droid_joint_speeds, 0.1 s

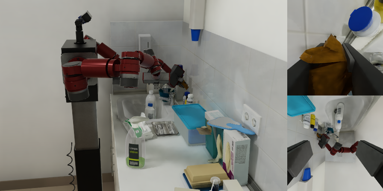R joints 7 58 157 93 152 -21 -65, 438 -123 335, 17 85 -50, -98 19 0, 78. L joints -144 -102 149 -42 5 68 6, 707 261 187, 69 21 -69, -59 -37 -71, 23. Camera 138 -1767 859, 13 93 -34, 99 -13 0

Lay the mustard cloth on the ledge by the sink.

[0.00, 0.00, 0.00, 0.00, 0.00, 0.00, 0.00, 0.00, 0.31, -0.06, 0.21, 0.18, 0.37, -0.24, -0.36, 1.00]
